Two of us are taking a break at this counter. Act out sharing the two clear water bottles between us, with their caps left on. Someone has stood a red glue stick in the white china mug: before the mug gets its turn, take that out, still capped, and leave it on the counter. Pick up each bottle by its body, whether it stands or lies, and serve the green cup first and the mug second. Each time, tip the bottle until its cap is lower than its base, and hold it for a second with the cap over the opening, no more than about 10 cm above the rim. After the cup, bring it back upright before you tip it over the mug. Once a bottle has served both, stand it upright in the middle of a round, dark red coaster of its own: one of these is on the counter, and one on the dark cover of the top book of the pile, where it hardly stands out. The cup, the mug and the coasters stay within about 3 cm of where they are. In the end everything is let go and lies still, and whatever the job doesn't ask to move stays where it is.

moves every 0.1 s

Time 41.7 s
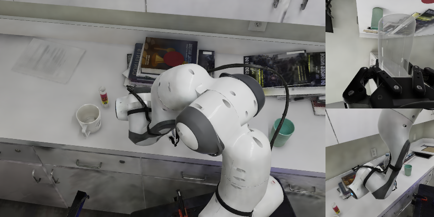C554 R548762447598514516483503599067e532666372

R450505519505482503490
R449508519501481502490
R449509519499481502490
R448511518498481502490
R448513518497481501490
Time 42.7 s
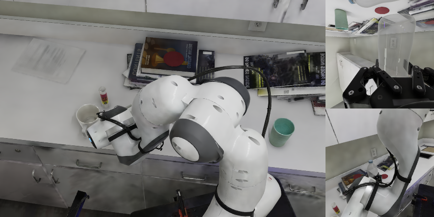C554 R514763458579513560439503579067e526667369

R447519516482479488490
R447520515482479486490
R446520515482479485490
R446521514483480484490
R446522513483480483490
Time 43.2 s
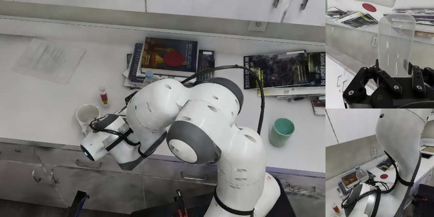C554 R496765463563513577423526559067e524668369

R446523513484480482490
R445523513484479482490
R445524512485479481490
R446524512486479480490
R446524511488480480490
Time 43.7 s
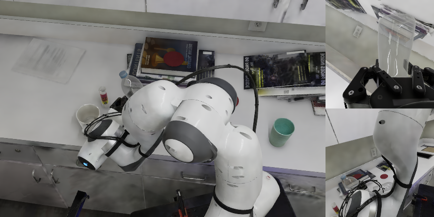C554 R479768466543513589419549532067e521669370

R446524511488480480490
R459522508491486485490
R462522508492487485490
R464521508493487486490
R464522508493487486490
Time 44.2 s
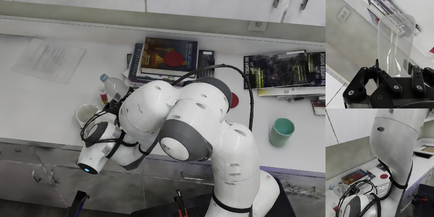C554 R466771468528512595425565514067e519671372

R472520506493491489490
R475520506494492490490
R476519506494493491490
R477519506495493491490
R479519506495494492490
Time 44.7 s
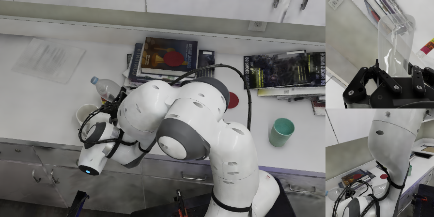C554 R459772469520512597430572505067e518672373

R481519506495494492490
R481518505495495493490
R482518506495495493490
R483518506496495493490
R486517505493493475490
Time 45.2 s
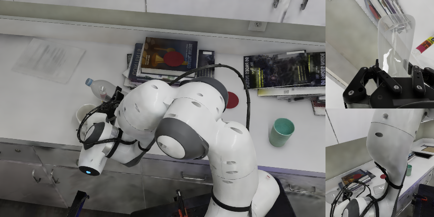C554 R456773470515512598436577501067e517673374

R489517505491492457490
R490516504489491443490
R491516504488490438490
R491516504488490435490
R492516503487490434490
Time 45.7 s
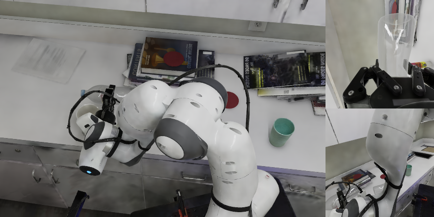C554 R455774470514512598499599488067e517673374

R492515503490493453490
R493515503492496472490
R494515502494498486490
R494516502495499492490
R494515502496500495490
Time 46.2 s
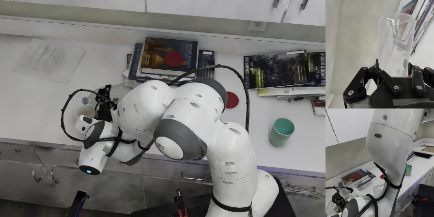C554 R455774470513512598530594484067e516673374

R494515502496500497490
R495513502497501498490
R497510502497501499490
R499507501
R500503500
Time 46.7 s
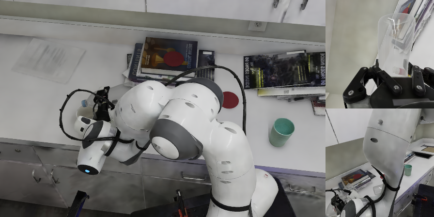C554 R453778471513515598533593481067e515674375

hold
R501499499
R501498499
R501498499
R501498499
R501498499
R501498499
R501498499
R501498499
R501498499
R501498499
R501499499
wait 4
R501500499503503517490
R501500499505506534490
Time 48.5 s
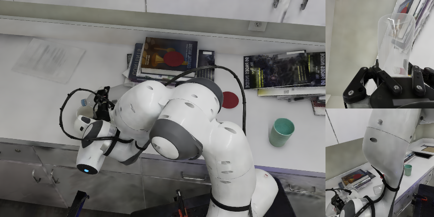C554 R453778471514516598525595481067e515674375

R501500499507508548490
R501500499508509555490
R502500500509509558490
R503499501509510559490
R508497507508508544490
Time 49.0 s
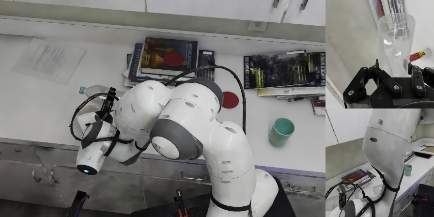C554 R452778471514517598458590490067e515674375

R512494513506506530490
R520491524506505522490
R525489532506505520490
R528489538506505520490
R529490540505504520490
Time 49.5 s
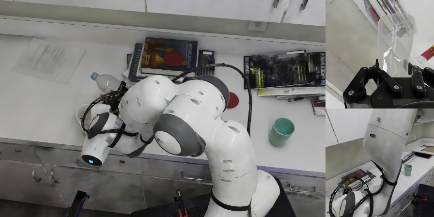C554 R461775479519516597433575501067e518674377

R529492541505504520490
R528492541505504520490
R526492541505503520490
R525493542505503520490
R525493543506503520490
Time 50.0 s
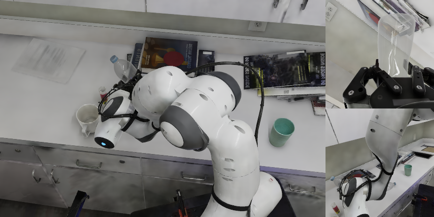C554 R474772492523516596418556511067e523673380

R525494543506504520490
R525495543506504520490
R525496544506504520490
R525497545506503520490
R525499545506503520490
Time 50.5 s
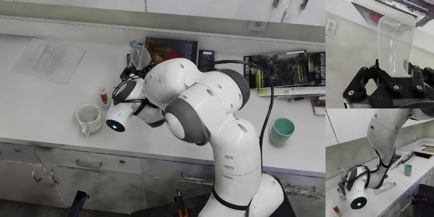C554 R486768506527516595408533521067e527673383

R525501546506503519490
R525502546507504519490
R525504547507504519490
R525506548507504519490
R525507549506503515490
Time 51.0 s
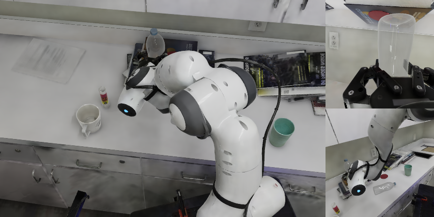C554 R498766519531516594405508530067e530674387

R526508549505502511490
R526509549503502506490
R526510549502501503490
R525511549502501501490
R522513546
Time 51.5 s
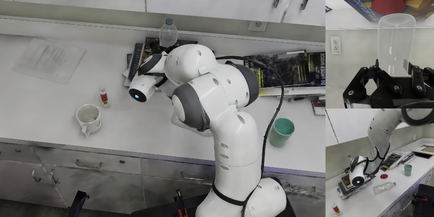C554 R510765532535516592406501535067e533678393

R517514539502500500490
R511519533
R506522527
R503524523501499500490
R502522520
